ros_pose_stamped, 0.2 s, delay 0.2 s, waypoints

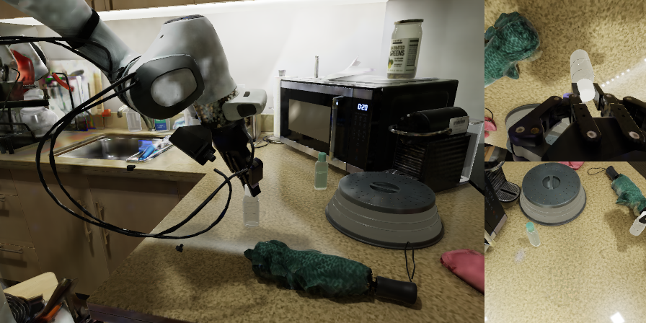R 485 -95 128, 34 -6 -94, 19 98 1, 24. Camera 92 -514 392, 62 71 -33, 74 -67 -3
pose: {position: {x: 0.4852, y: -0.0946, z: 0.1284}, orientation: {x: 0.092, y: 0.980, z: -0.013, w: 0.176}}
gripper: {position: 0.0245}

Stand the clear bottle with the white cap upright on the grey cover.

pose: {position: {x: 0.5211, y: -0.1220, z: 0.1470}, orientation: {x: 0.093, y: 0.981, z: -0.017, w: 0.170}}
gripper: {position: 0.0003}
